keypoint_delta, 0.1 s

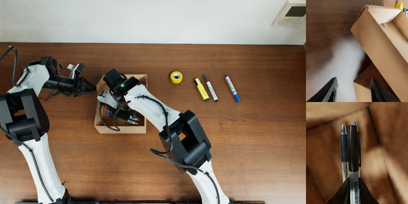R -120 785 322, -23 97 9, 34 -1 94, 11. L -258 787 426, 79 61 10, 62 -78 -9, 40. Camera 835, 1 90 43, 100 -1 0

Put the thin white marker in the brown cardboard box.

R499511501504500510496501490 L500500500503496499498503500
